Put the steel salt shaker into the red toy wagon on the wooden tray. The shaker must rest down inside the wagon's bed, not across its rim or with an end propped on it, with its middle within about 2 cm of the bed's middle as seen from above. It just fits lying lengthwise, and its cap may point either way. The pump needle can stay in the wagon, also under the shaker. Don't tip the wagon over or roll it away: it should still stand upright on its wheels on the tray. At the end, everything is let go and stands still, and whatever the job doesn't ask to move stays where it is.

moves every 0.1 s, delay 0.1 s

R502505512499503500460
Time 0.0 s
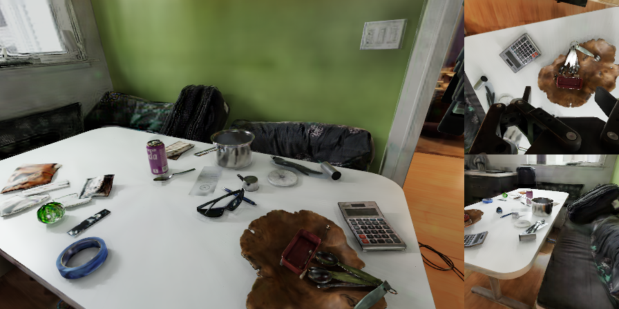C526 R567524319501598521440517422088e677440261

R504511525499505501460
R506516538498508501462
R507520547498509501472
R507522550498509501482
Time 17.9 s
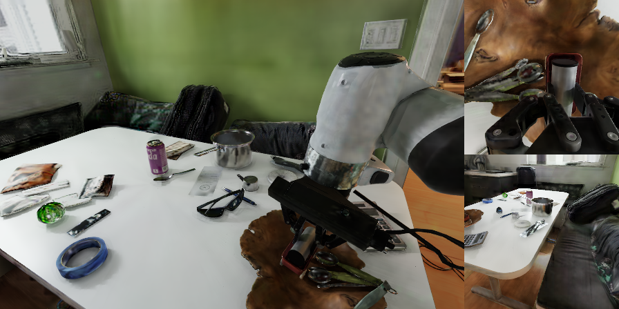C526 R533592333490599509423486562031e609440311

hold
R501498500
R501498500
R501498500
R501498500500500500517
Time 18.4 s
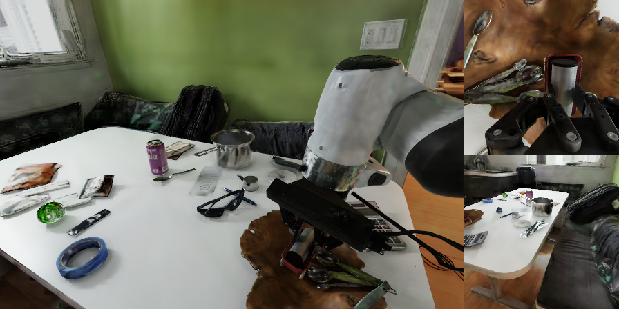C526 R533592333490599508423487562031e609440311

R501498500500500500517
R501498500500500500517
R501498500500500500511
R501498500
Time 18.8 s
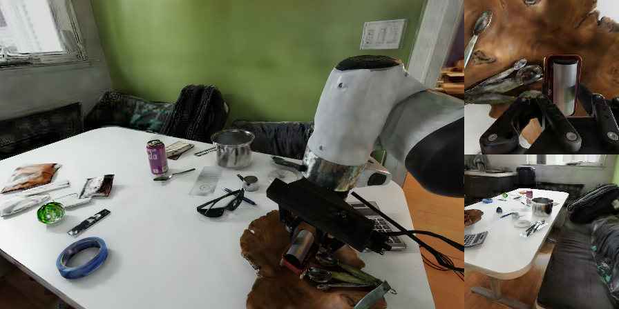C526 R533592333490599508423487562047e609440311

R501498500
R502498500
R502499500
R502499500
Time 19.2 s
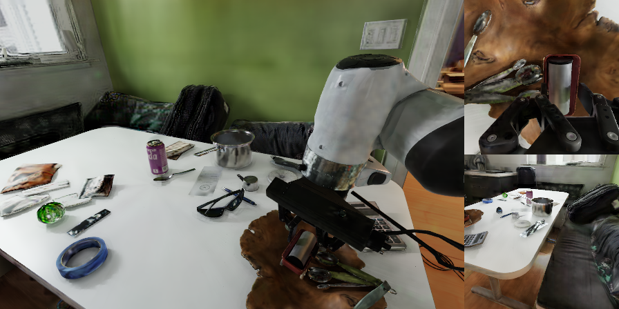C526 R533592334489599509423486562048e609440311

R503500499
R503500499
R503500499
R503492499
R503483499
R503462499
R504444499
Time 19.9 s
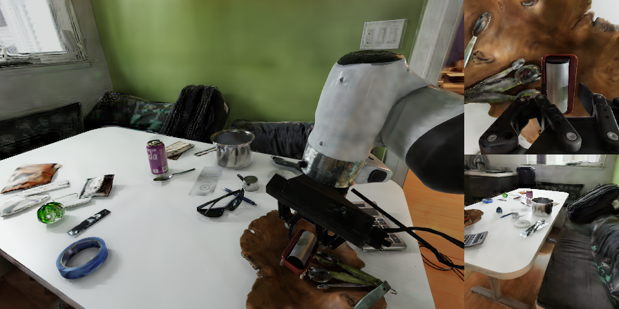C526 R532590334488599509423486562048e611439310

R505439499
R506440498
R508460497
R509479497
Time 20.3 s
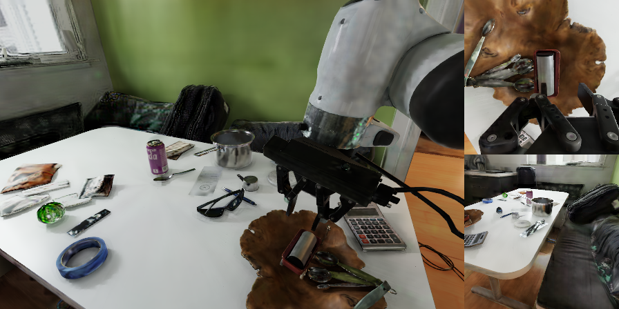C526 R531574334488599509424485563048e621433304

R508494497
R507502498
R504504498
R502503498
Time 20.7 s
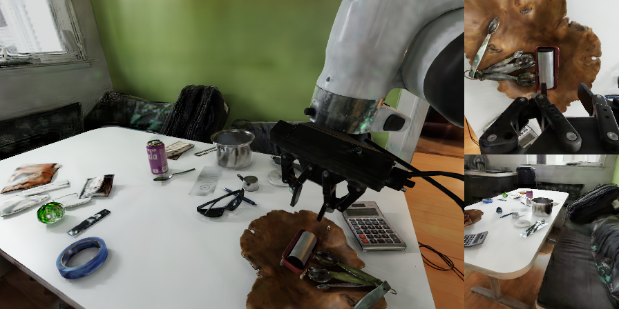C526 R533570334488599510423485562048e625431301

R501502498
hold
hold
hold
